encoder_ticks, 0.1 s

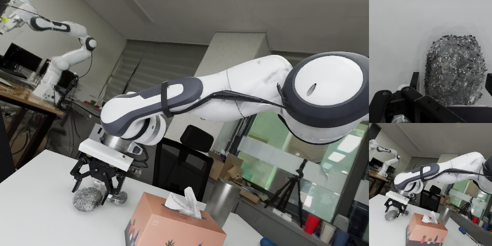R joints 37 75 -2 -52 3 127 48, 633 444 22, 1 -2 -100, 24 97 -2, 84. Camera 41 470 308, 95 -31 8, -31 -84 44
2464,2896,2023,1455,2085,3497,2590,84

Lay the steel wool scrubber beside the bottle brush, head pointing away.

2460,2898,2028,1455,2080,3505,2586,84
